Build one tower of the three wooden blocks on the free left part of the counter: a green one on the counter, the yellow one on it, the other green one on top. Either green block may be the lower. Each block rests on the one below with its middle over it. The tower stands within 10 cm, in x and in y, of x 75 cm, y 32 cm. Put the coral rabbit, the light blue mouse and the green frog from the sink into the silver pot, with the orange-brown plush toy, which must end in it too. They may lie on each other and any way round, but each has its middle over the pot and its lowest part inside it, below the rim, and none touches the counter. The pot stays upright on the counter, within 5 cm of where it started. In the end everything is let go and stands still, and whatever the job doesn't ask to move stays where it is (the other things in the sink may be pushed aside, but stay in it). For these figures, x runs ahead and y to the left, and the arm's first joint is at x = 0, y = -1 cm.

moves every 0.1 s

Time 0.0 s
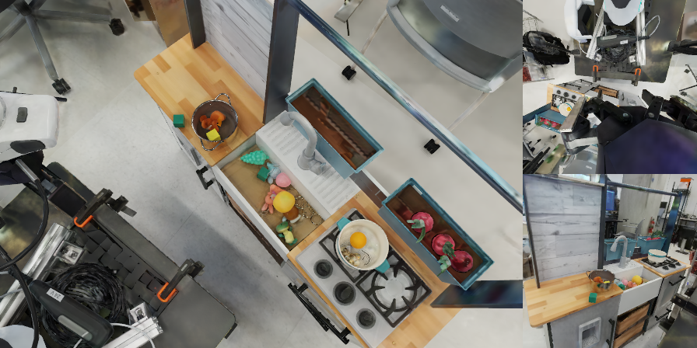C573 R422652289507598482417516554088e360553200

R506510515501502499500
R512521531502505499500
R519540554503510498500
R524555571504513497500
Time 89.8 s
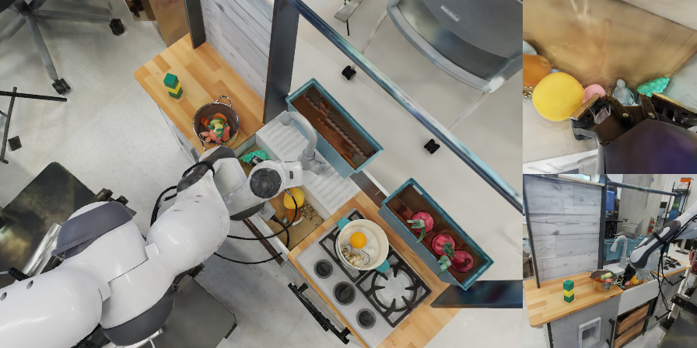C573 R508789345508593536422484560046e445653261

R500500500499501500460
R500500500499501500460
R500500500499501500460
R500500499500501500468
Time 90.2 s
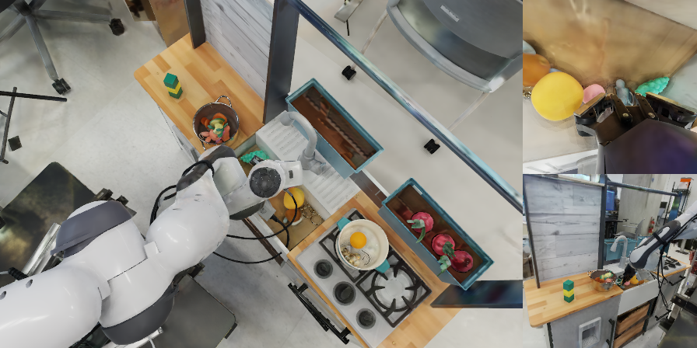C573 R508789345509593536422484560029e445653261

R501500499500501500472
R501500499500501500472
R501500499500501500472
hold
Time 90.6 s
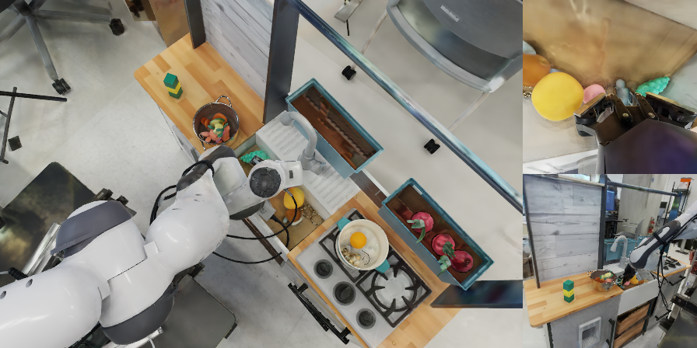C573 R508789345509593536422484560028e445653261

hold
hold
hold
R492494492500512500490
R484488486500523500490
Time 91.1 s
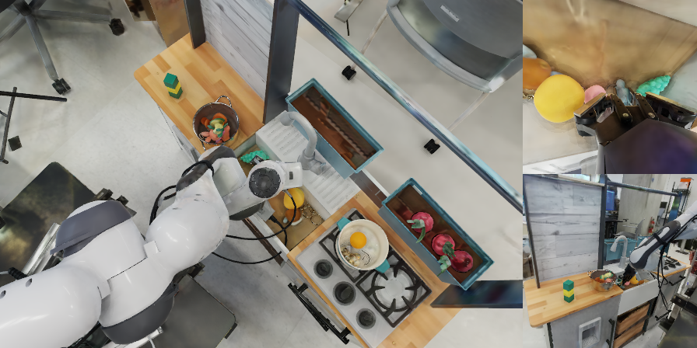C573 R508789345511593536426484566028e444652263

R477486481499533499490
R471484479499538500490
R475488482498535501490
R481493485498531502490
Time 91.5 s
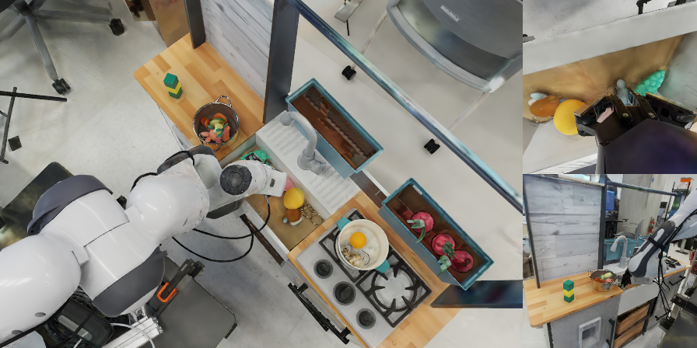C573 R504788342523593530454484587028e439646271

R488495487498520501490
R493495488499511501490
R495496488499505500490
R496496487
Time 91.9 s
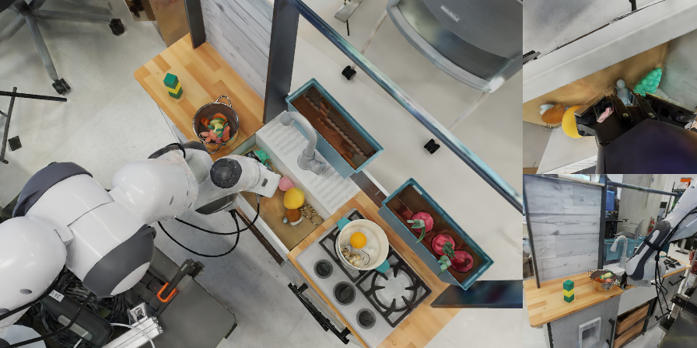C573 R503787342527593526465484592027e435645276

R495496488499501500529
R493496490499501501529
R492497492499501501529
R492498493499500502520
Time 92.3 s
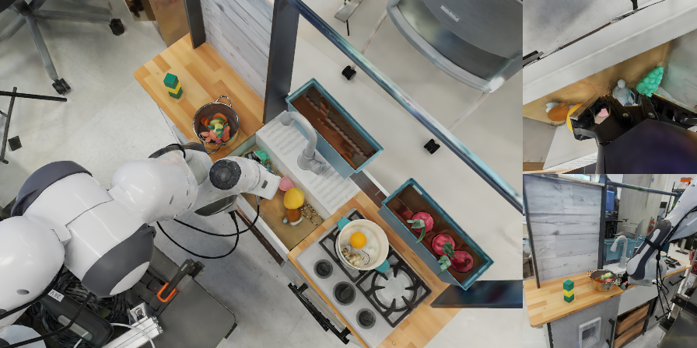C573 R503786340527593525466485593050e435643276

R493500495499500501511
R495501497
R497502499
R498502500
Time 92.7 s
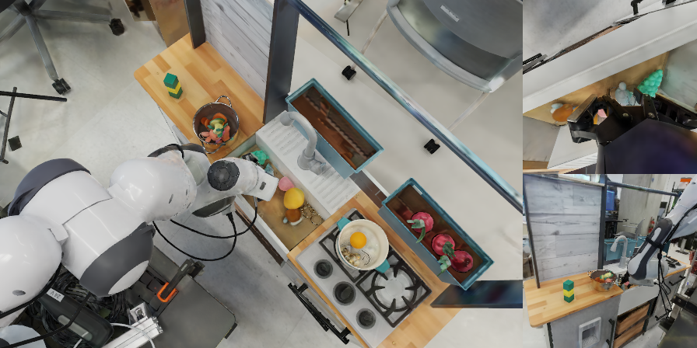C573 R502786339527593524466485593057e435641277

R500502502
R500501503
R501501503
R501501503
R501501503
R496484498499496500500
R491468492497491500500
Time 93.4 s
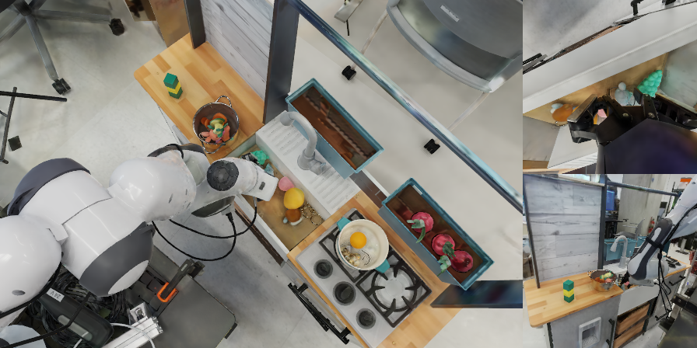C573 R501785339527593525465485593057e436640277

R495468496490476500500
R501473500483462501500
R506482502478454502500
R511490499476451501500
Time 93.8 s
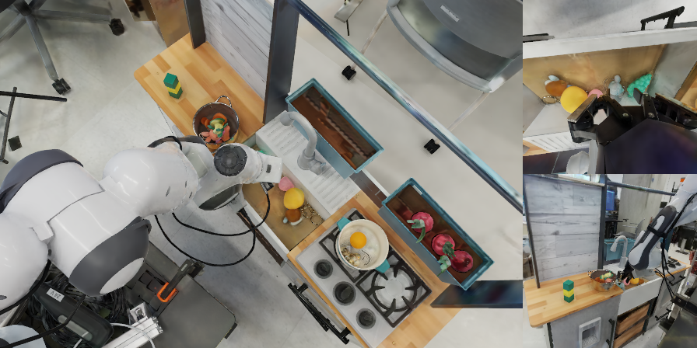C573 R501777341519596520436497577057e436632277

R511495497479459500500
R510499497483466500500
R507503495488478499500
R507504495492487499500
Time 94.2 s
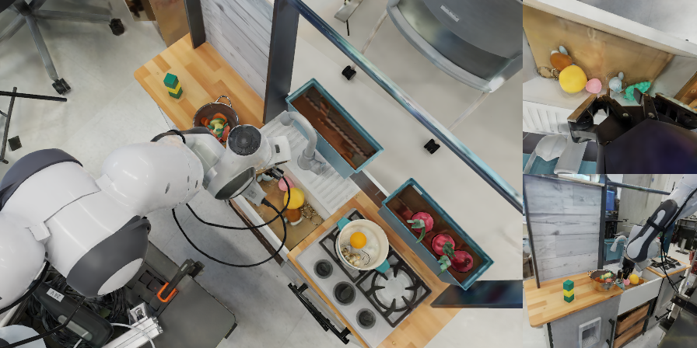C573 R502775342514598512417505555057e437631276

R506506494494492499500
R506506494495494499500
R507506494496495499500
R507506494496496499500
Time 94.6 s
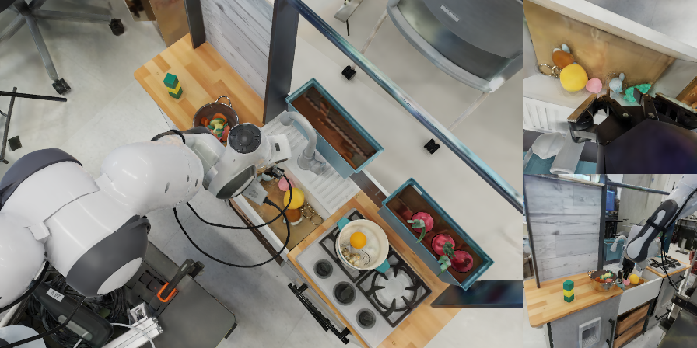C573 R502775341514598510415507551057e436631277

R507505496497497499500
R505505498
R502504500
R500502501
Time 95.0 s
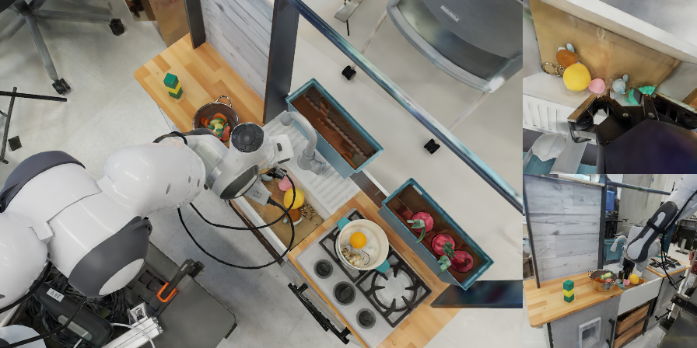C573 R503777340514599509413508549057e437632276

hold
hold
hold
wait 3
R503506501501503501493
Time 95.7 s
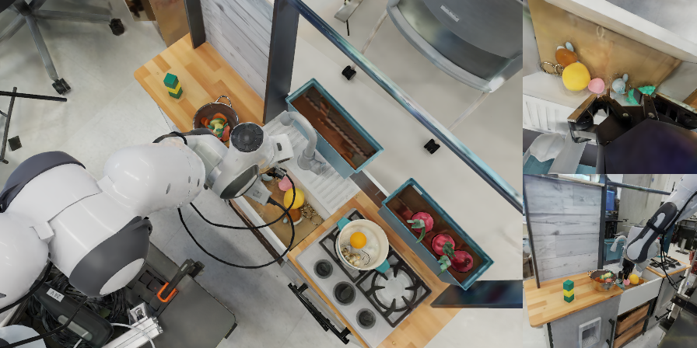C573 R503777341514599509413508549056e436633276

R506513502501504502493
R506518503501505502495
R506522503502506502500
R505523503503505501500
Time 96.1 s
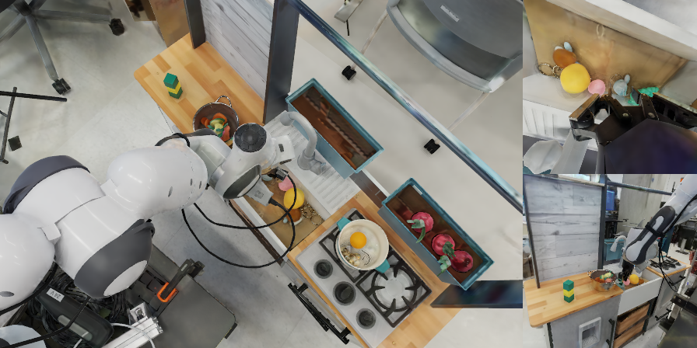C573 R504780340514599508414508550049e436637276

R504523504503505501500
R504522504503504501500
R504521505503504501500
R502516503502504501500
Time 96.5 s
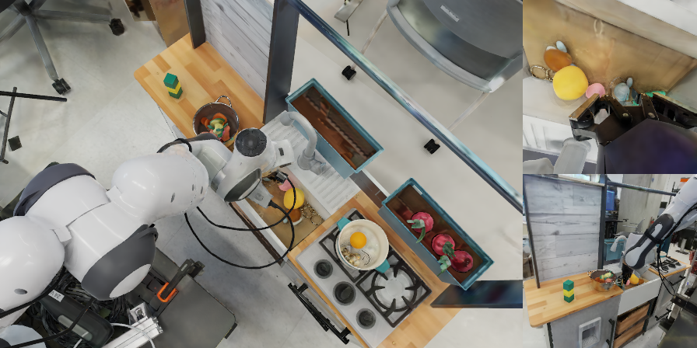C573 R505786340514599508414508551049e436643275

R500513501502504501500
R499508501502504501500
R500504501502503501500
R501502502502503501500
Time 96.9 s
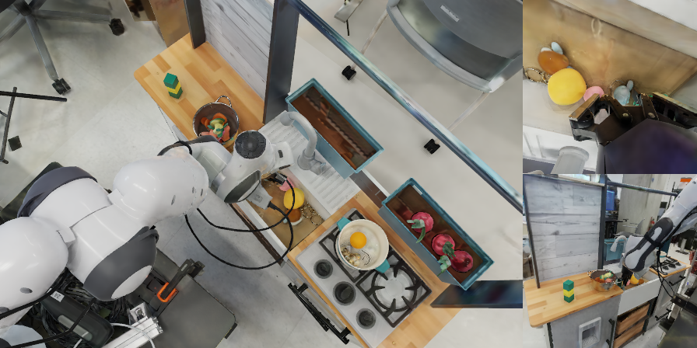C573 R504788340514599508415508551049e436646275

R501501502503503501500
R501502502502503501500
R501502502502503501500
R501502502502503501500
R500502502502503501500
R499501502
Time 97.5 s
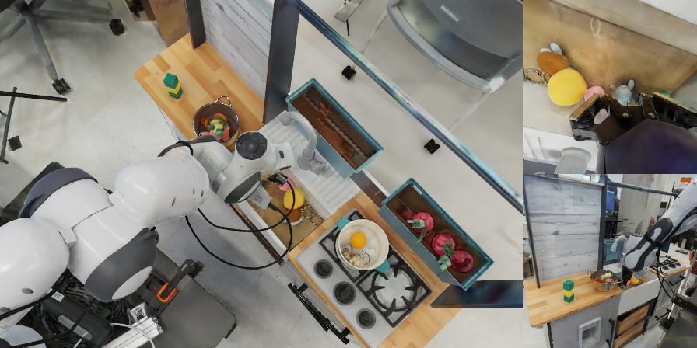C573 R505789340514599508416507553049e436647275

R499501502
hold
hold
hold
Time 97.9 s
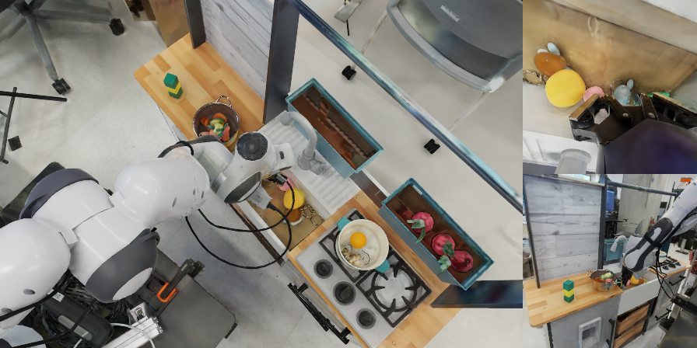C573 R505789341513599509416506554049e436647275

hold
hold
R500499500500499500460
R500499500500499500460
R500499500500499500460
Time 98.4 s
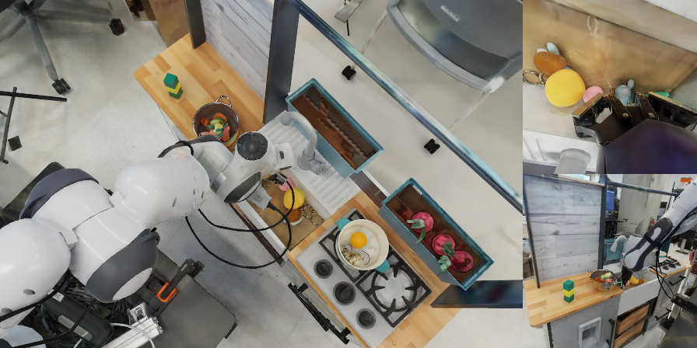C573 R504789341513599509416506554031e436647275

R500500499500499500465
R500500499500499500475
R500500499500499500475
R500500499500499500475
hold
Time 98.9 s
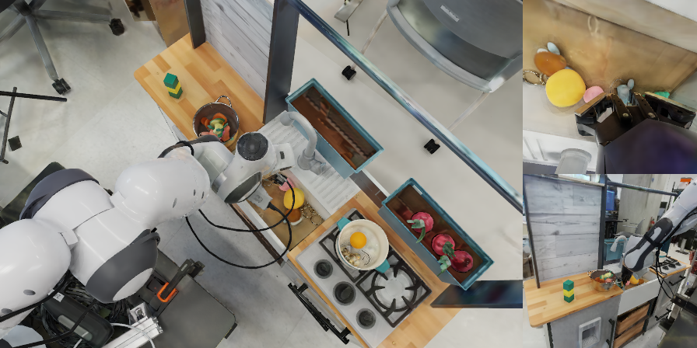C573 R505789341513599509416506554025e436647275

hold
hold
hold
R494482495
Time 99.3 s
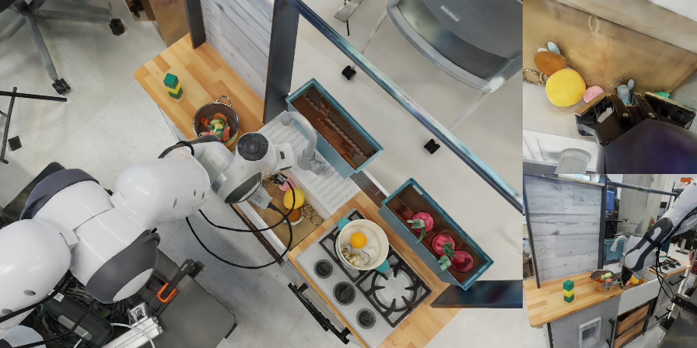C573 R505789341513599510416506554025e436646275

R488465490
R482438484
R476415479
R475403478
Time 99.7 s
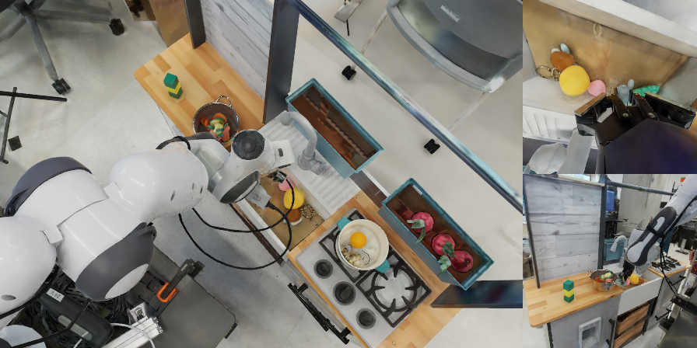C573 R504777340515598512416506554025e437633275

R474399477497500502490
R471403480496499502490
R467409482496499502490
R455420493492497501490
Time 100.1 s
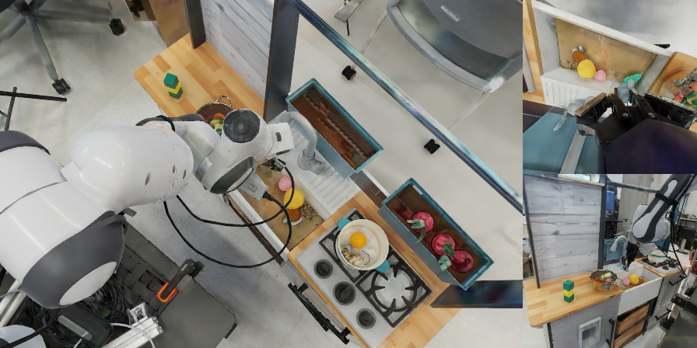C573 R501751340515598512415506553025e434608274

R445429503489495501490
R438449522485493499490
R437466536483492497490
R451489551483492496490
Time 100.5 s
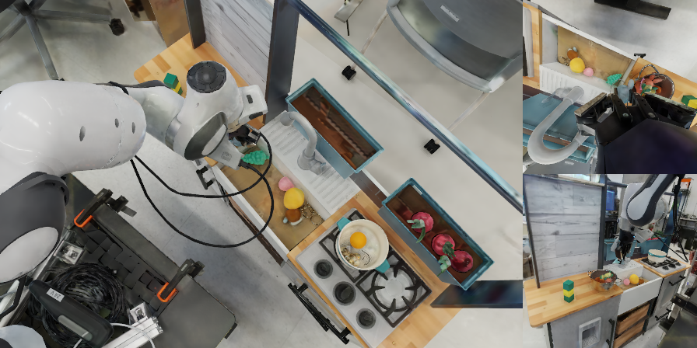C573 R483736351513599503410510543025e422596279

R469506561483492495490
R495519559485493494490
R514528554486494493490
R519524531489496493490
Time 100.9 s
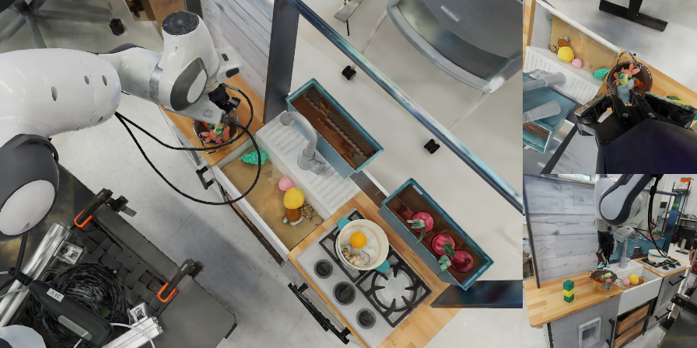C573 R473739367514599492407516532025e415605288

R515514512492498494490
R512505501494500494490
R509497498495501495490
R508492498496501495490
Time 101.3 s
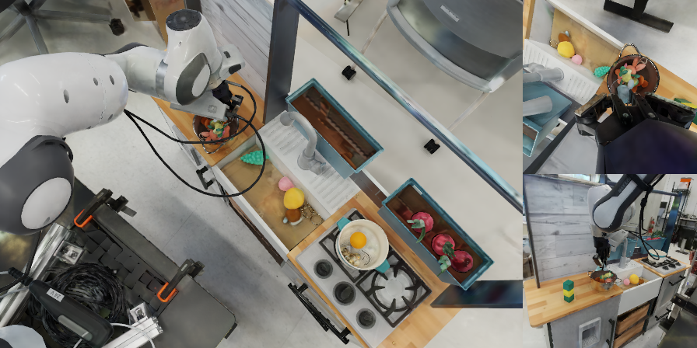C573 R475743369516598489406519529025e415613290

R507492499497502496490
R507494498497502496490
R506495497497502496490
R505496498497502497490
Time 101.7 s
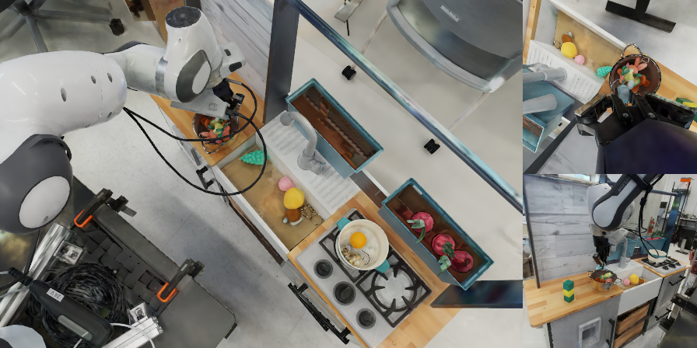C573 R476742369518598487407521529025e415613290

R502497499498501498490
hold
hold
R501502499
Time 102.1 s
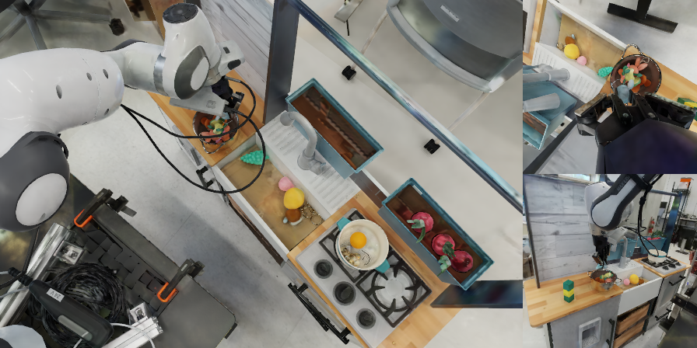C573 R476741369520597486407523529025e414613291

R501502499
hold
hold
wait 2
R502506503499497499490
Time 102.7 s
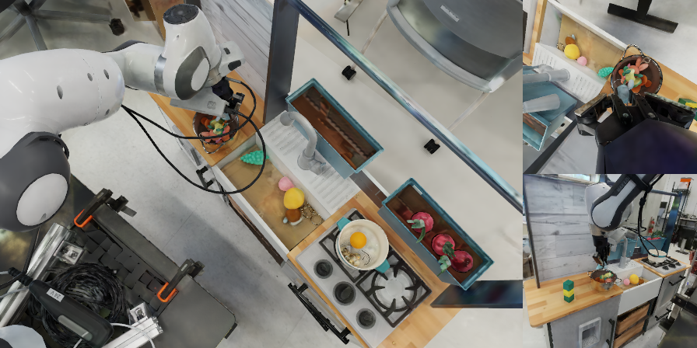C573 R477741369520597486407523529025e414614291

R504511505498493498490
R505519506498493498490
R504525506498493499490
R500523502499495500490
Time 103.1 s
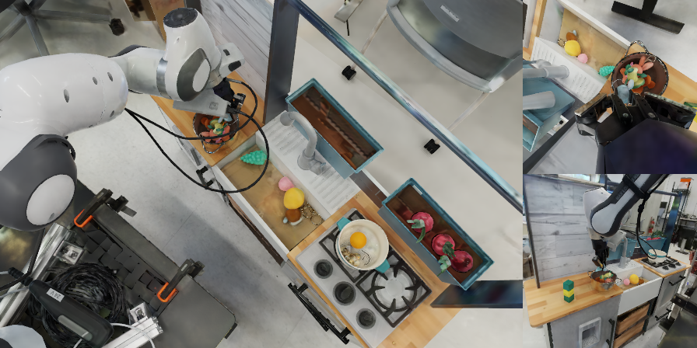C573 R478746370522596485407526525025e414618292

R498519498499496500490
R498511499500497500490
R500504501500497500490
R501500504501497500526
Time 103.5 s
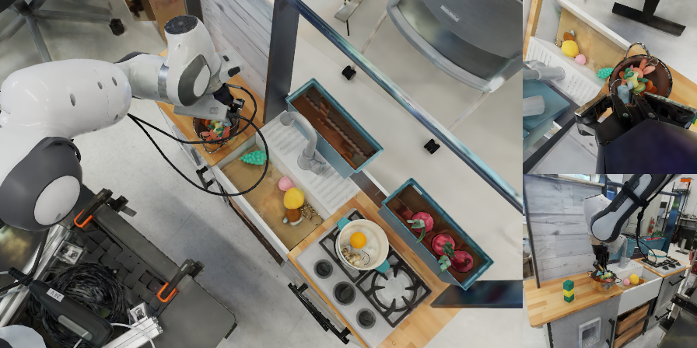C573 R477750368522596484406526524025e414621292

R501499504501497500526
R500500503501497500525
R500500502501497500517
R500501502501498500507
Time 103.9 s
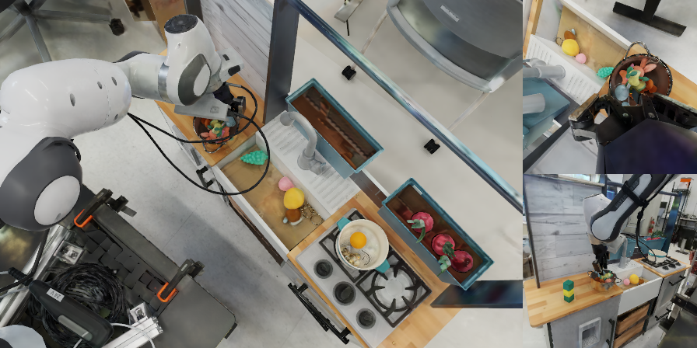C573 R477750369522596484406526522050e414621292

R500501502
hold
hold
hold
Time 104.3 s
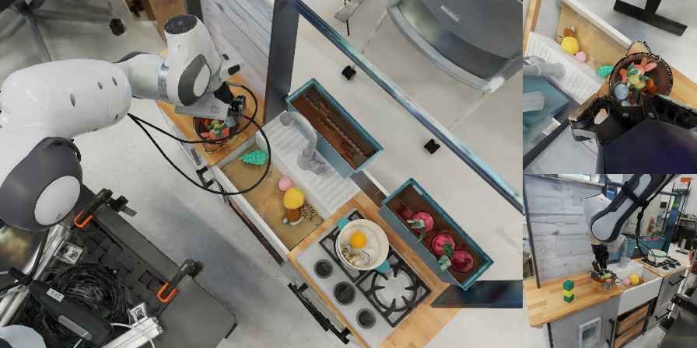C573 R477750369523596485406526521050e414621292

hold
hold
hold
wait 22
R497486496
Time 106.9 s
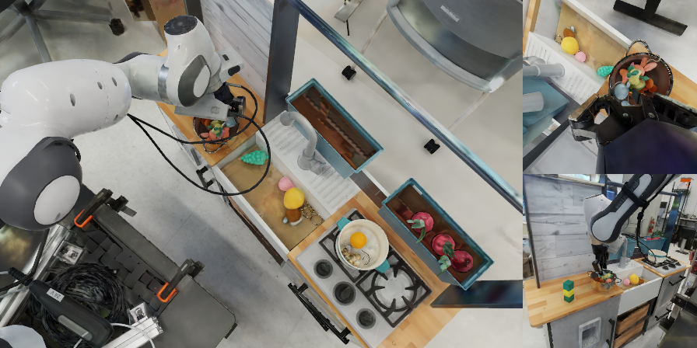C573 R477750369523596485406526522050e414620292

R495473492
R491455489501502501500
R489441486502503501500
R484439484506510503500
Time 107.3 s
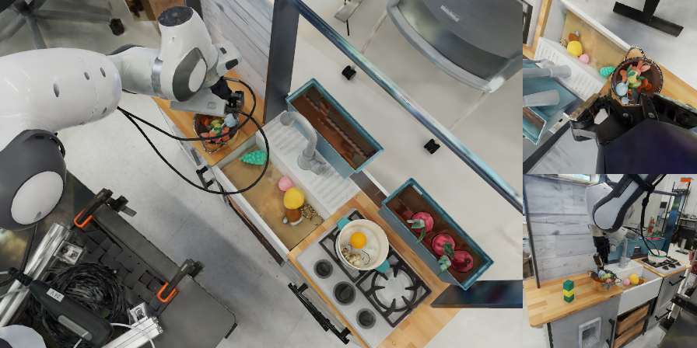C573 R476739368522597487406525524050e413610290

R480444482509516505500
R481461486511518506500
R484477491511517506500
R489492498509514505500
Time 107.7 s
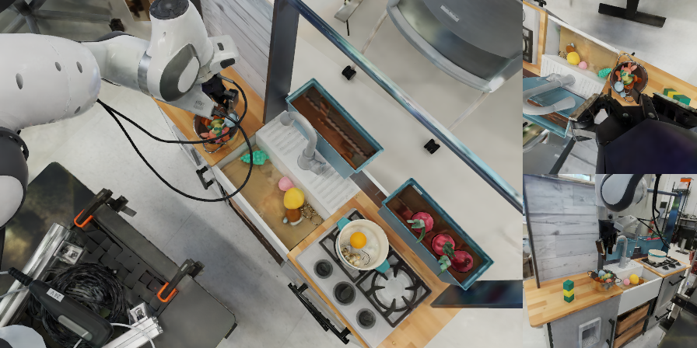C573 R473726365517598493411518541050e411596286

R494501504507511504500
R496504506505507503500
R497504507503504502500
R498503507502502502500
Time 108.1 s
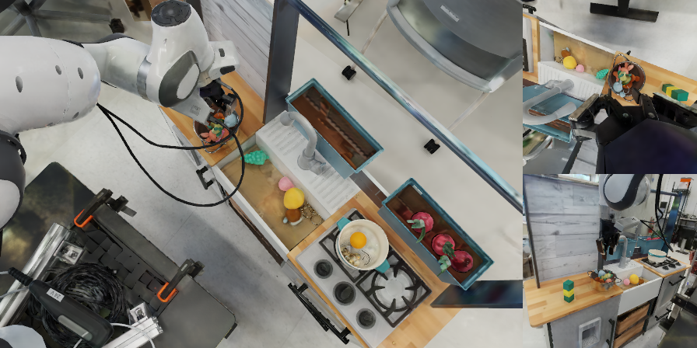C573 R472726365514599496413515548050e412594284

R498502507
R499502507
R499502507
R501502506
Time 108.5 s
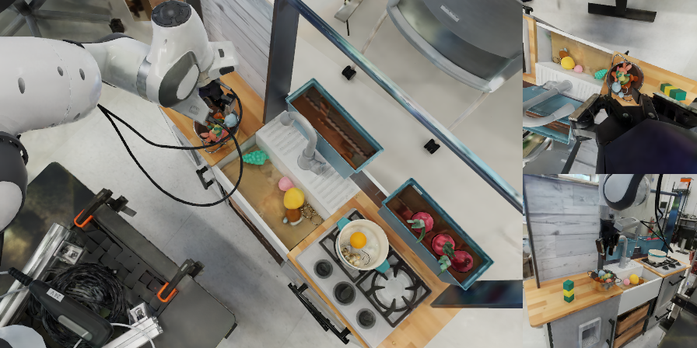C573 R471726365513599497414513549050e412594284

R502501505
R503501505
R503501504
R502502503
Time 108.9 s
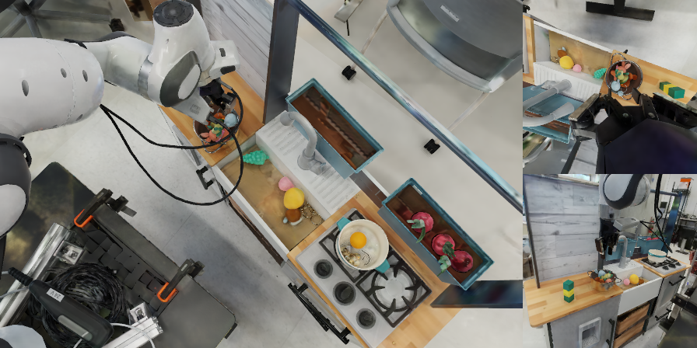C573 R471726366512599498414512549050e413594284

R502503502
R502503500
R501503500
R501502499
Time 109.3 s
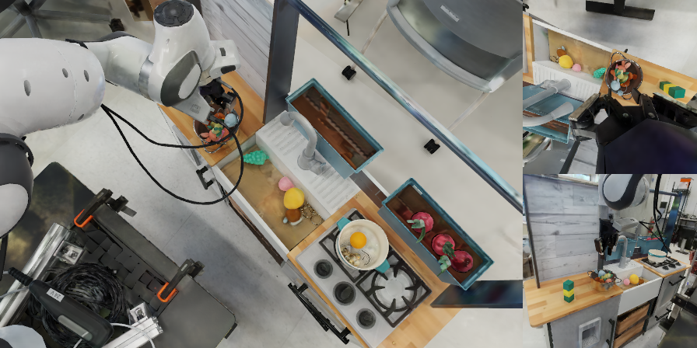C573 R471727367512599498414512549050e413595284

hold
hold
hold
hold
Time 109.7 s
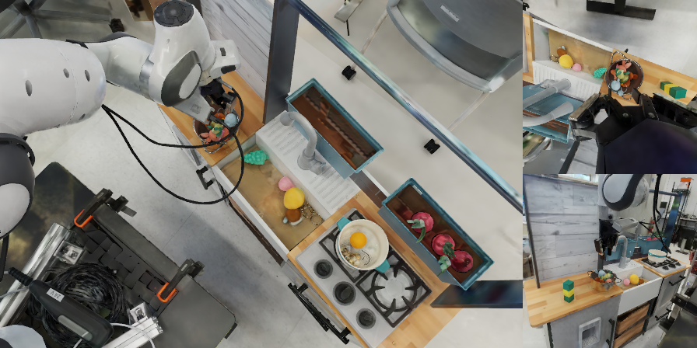C573 R471727367513599498414512549050e413595284

hold
hold
hold
hold
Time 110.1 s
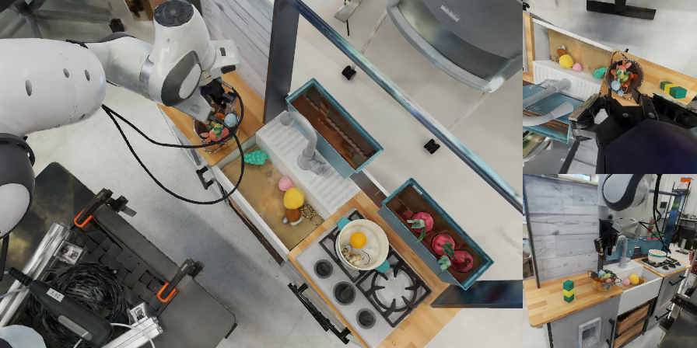C573 R472727367513599498414512549050e413595284

hold
hold
hold
hold
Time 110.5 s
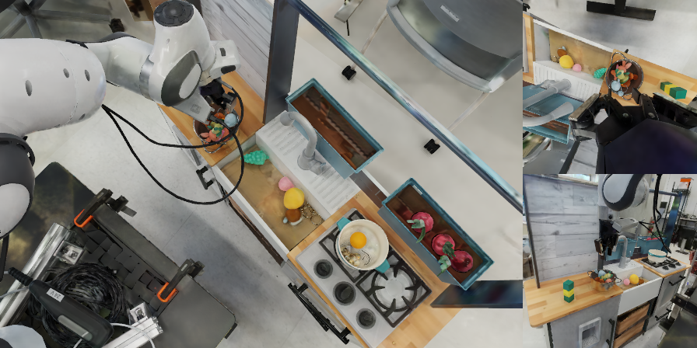C573 R471727367513599497414512549050e413595284

hold
hold
hold
hold
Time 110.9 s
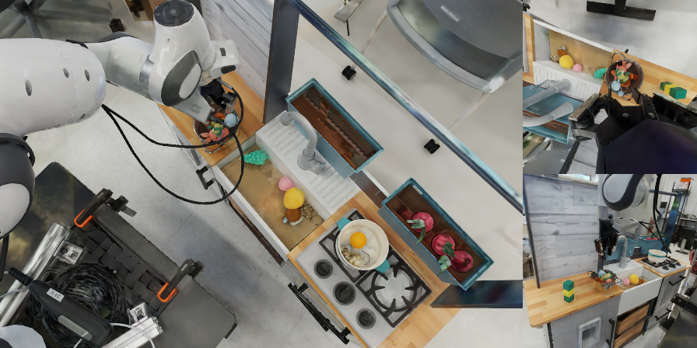C573 R471727367513599497414512549050e413595284

done
